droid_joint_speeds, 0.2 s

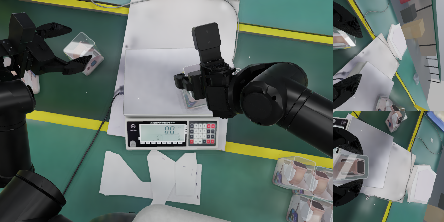R joints 77 -168 -74 -96 -135 32 -43, 447 134 241, 35 33 -88, 69 -72 0, 67. L joints 12 16 46 -133 -17 55 -81, 375 441 235, 75 -32 -58, -38 -92 0, 92. Camera 177 69 1008, 18 10 -98, 49 -87 0

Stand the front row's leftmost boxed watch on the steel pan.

[0.19, -0.04, -0.12, 0.15, 0.17, 0.13, 0.00, 0.72, 0.00, 0.00, 0.00, 0.00, 0.00, 0.00, 0.00, 0.00]
